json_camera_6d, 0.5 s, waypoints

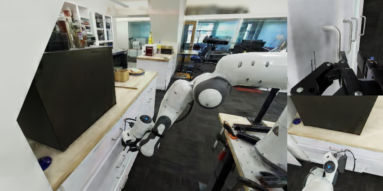R -123 389 836, -40 75 52, 85 51 -9, 25. Camera 469, 3 -89 -45
{"arm": {"position": [-0.123, 0.389, 0.836], "rotation": [0.340, -0.410, 0.847, 0.853, 0.514, -0.093], "gripper": 0.025}}

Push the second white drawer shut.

{"arm": {"position": [-0.142, 0.388, 0.842], "rotation": [0.331, -0.413, 0.848, 0.847, 0.526, -0.075], "gripper": 0.026}}
